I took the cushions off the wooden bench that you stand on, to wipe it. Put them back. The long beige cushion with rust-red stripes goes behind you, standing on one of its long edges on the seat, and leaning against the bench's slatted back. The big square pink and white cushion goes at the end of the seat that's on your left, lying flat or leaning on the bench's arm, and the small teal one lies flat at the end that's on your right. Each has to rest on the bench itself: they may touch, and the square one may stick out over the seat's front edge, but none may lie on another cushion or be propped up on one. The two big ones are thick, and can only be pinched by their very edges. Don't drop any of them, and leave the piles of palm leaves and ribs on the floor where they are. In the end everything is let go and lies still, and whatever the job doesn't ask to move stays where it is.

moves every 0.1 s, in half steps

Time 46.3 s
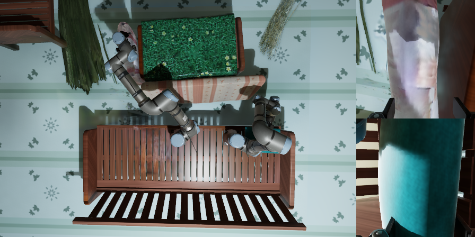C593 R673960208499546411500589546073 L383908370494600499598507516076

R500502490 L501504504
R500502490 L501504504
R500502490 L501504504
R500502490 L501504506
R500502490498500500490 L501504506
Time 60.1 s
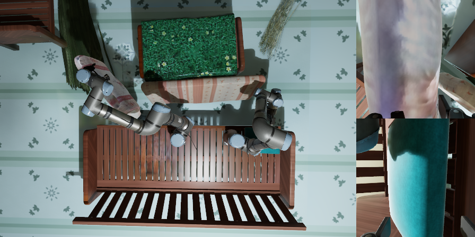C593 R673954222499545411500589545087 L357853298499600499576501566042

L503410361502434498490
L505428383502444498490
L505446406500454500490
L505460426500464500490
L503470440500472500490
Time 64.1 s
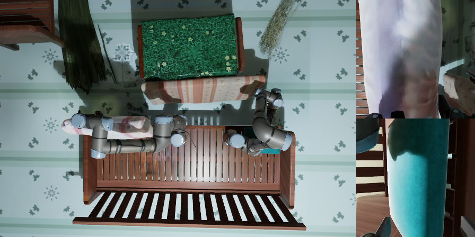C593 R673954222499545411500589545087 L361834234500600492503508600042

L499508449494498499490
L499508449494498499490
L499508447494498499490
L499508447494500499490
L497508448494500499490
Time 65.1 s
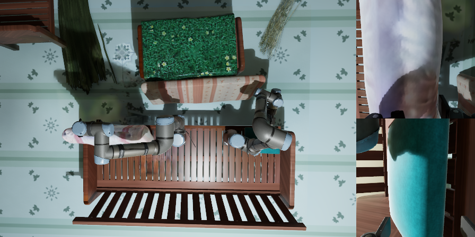C593 R673954222499545411500589545087 L361835220500599486502514599042

L499508449494500499490
L499508449494500499490
L499508447494500499490
L497508450494500499490
L497508450494500499490
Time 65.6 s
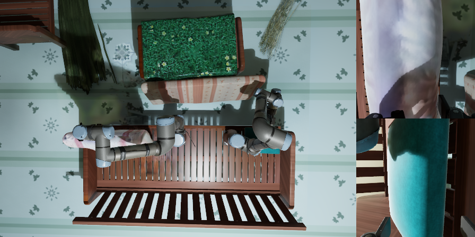C593 R673954222499545411500589545087 L361836212500598483502517598042

L497510450494500499490
L497510450494500501490
L499510449494500501490
L499510447494500501490
L499508447494500499490
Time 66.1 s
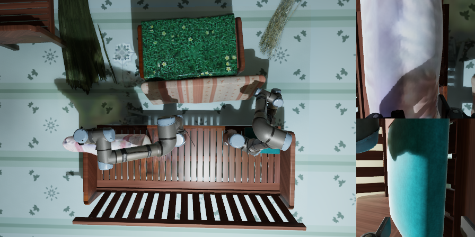C593 R673954222499545411500589545087 L361838205500598480502520598042

L499508447494498499490
L497508450494498499490
L497508450494500499490
L497508450494500499490
L499510449494500499490
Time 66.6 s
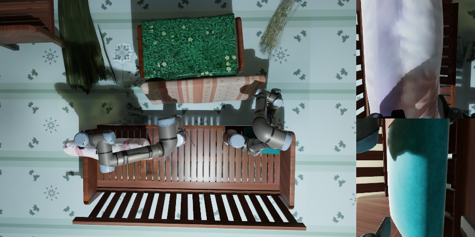C593 R673954222499545411500589545087 L361839198500597477502523597041

L499510449494500499490
L499510447494500499490
L499510447
L499510447494500499490
L499508449
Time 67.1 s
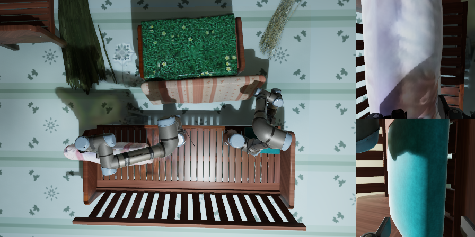C593 R673954222499545411500589545087 L361840190500597474502526597041

L499508449
L499508449494500499490
L499510449
L499510449494500499490
L499510449
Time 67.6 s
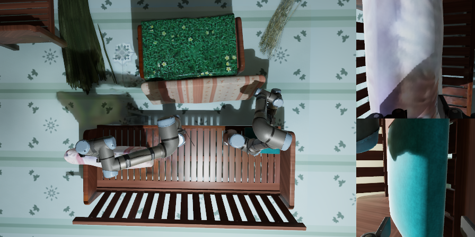C593 R673954222499545411500589545087 L361841184500596472502528596040

L499510447494500501490
L499510447
L497508450494500501490
L497508450
L497508450494500499490
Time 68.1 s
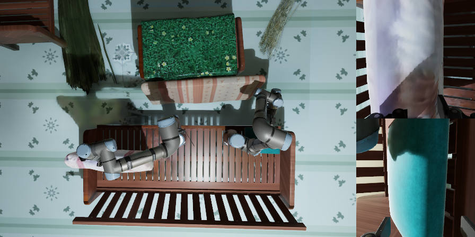C593 R673954222499545411500589545087 L361842177500595469502531595040

L499510449
L499510447
L499510447494500499490
L499510447
L499510447
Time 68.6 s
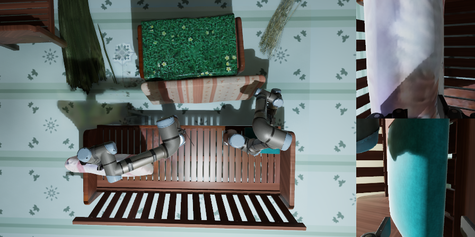C593 R673954222499545411500589545087 L361843168500594466502534594039

L499508449494500499490
L499508451
L500508455
L499508460
L499506464496500499490
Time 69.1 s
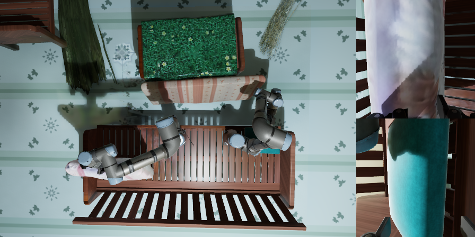C593 R673954222499545411500589545087 L361844162500593464502536593039

L500506465
L499506470
L499506472
L499506474
L500504476498500500490
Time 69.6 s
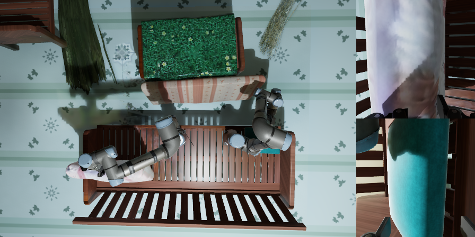C593 R673954222499545411500589545087 L361845158500593463502537593039

L498504478
L498504480
L499504482498498500490
L499504484
L499504484
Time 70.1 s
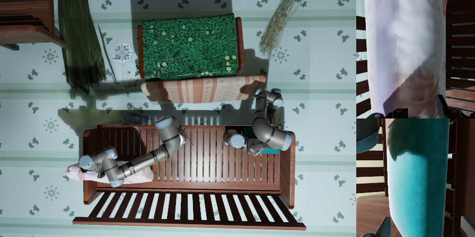C593 R673954222499545411500589545087 L361845155500593463502537593039

L499504486498500498490
L499504486
L500502488
L500502488
L498502488
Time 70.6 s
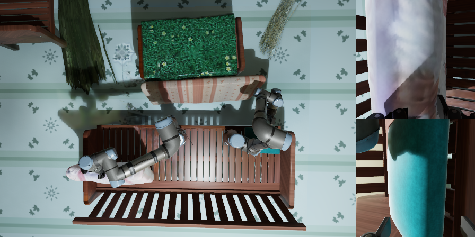C593 R673954222499545411500589545087 L361845154500592462502538592039

L498504488
L498504488
L498504488
L498506488498500500490
L498506488
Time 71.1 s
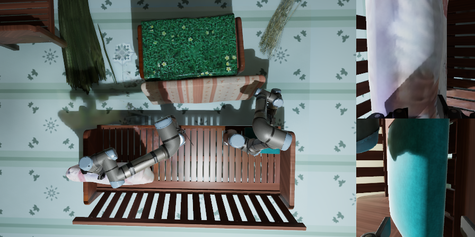C593 R673954222499545411500589545087 L361845153500592462502538592039

L498504490
L499502492
L499502494
L499502494
L499502496
L499502496
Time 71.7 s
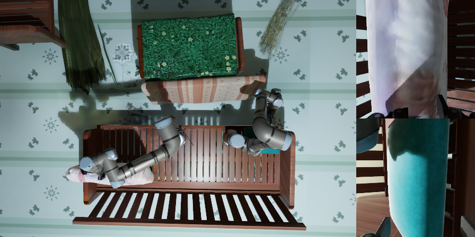C593 R673954222499545411500589545087 L361846152500592461502539592039

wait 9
R500496500 L501510504494500499490
R502492500 L499520508487500498490
R502488500502500500500 L500530512482498499490
R504484501 L501536516478498500490
R505484503504502499500 L501534516478498500490
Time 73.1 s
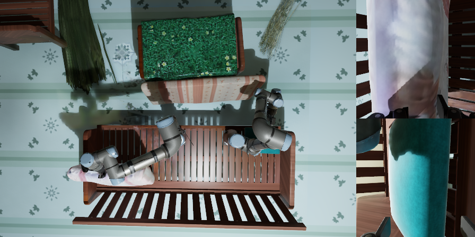C593 R673953222499545411500589545087 L361850152501589455502545589038

R505484503 L500530524482500501490
R505484503 L501524530486500501490
R505482503504502499500 L501520538490500500490
R505482503 L502518542492500501490
R505482503504502499500 L500518545492500501490
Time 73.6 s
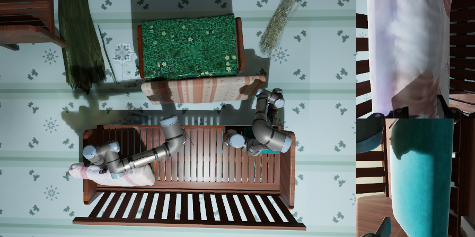C593 R674950222499547412501588547087 L361854157501586449502551586038

R506482501 L500518547492500501490
R506482501504502501500 L500518547494500501490
R504482501 L502518544494500501490
R505482503504502501500 L502518546
R505482503 L502518546494500499490
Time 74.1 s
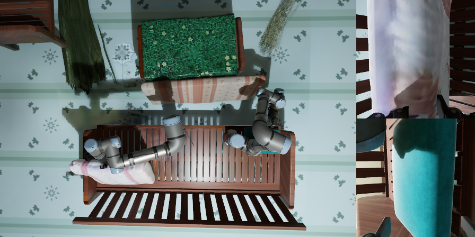C593 R674948222498548412501588548087 L361856162501584446501554584038

R505482503504504499500 L500520547
R505482503 L501520549494502499490
R505482503 L501520549
R507482503504502499500 L501522549496502499490
R507482503 L501522549496500501490
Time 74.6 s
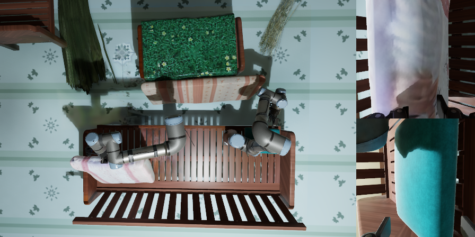C593 R675945223497549413502587549087 L361859170501582443501557582038

R506482501504502499500 L502520546496500501490
R504482501 L502522546494500501490
R504482501504502499500 L502524544
R504482501504504499500 L502526544494500499490
R504482501 L502526544
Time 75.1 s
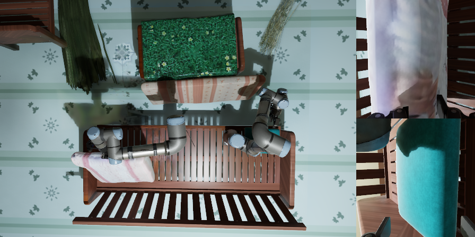C593 R676943223496551414502586550087 L361862175500581441501559581038

R506482501504504499500 L500526545494500499490
R506482501 L500528547494500499490
R506482501506502499500 L500528547494500499490
R504482501 L500526545
R504482501 L502526544494500499490
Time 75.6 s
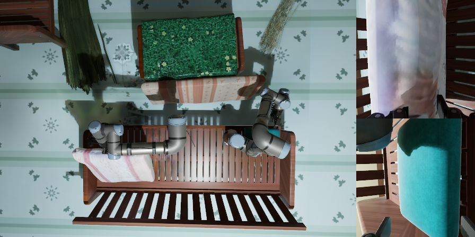C593 R676940223495552415504585552087 L361866182501579438501562579038

R504482501504502501500 L502528542
R506482501504502501500 L502528544494502499490
R506482501504504501500 L502530544494502499490
R506482501 L502530544494502499490
R506482501504504499500 L500530545494500499490
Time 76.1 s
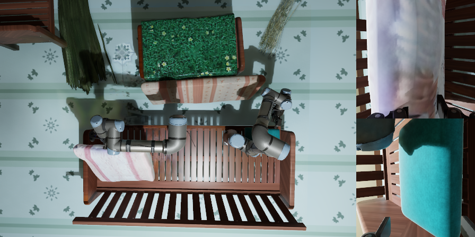C593 R677938223494554416504584554087 L361870189500576436502564576038

R506482499 L500530545494500499490
R504482499506502499500 L502528542
R504482499 L502530542494500499490
R504482501 L501530540
R504482501504502499500 L501532540494500499490
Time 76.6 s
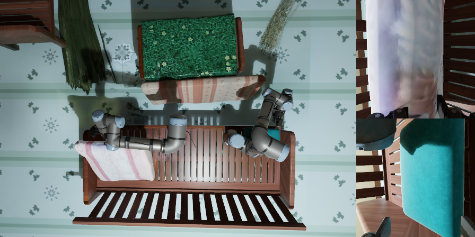C593 R678935223493556417505583555087 L361874195501574433501567574038

R506482501504502499500 L501532540494500499490
R506482501504504499500 L501532540494500499490
R506482499506504499500 L502532542494500499490
R506482499506504499500 L502534542494500499490
R504482499 L501532540
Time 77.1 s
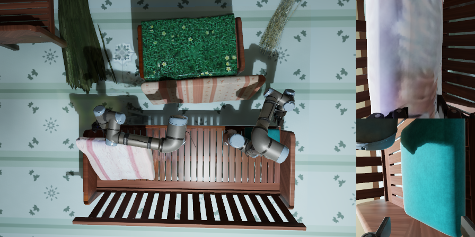C593 R679933223492557418506582557087 L361878200501572431501569572039

R506482499 L501534538494500499490
R506482499504502499500 L503534538494500499490
R506482499 L503536538494500499490
R506482497506502499500 L503536538494500499490
R506482497506502499500 L503536538494500499490
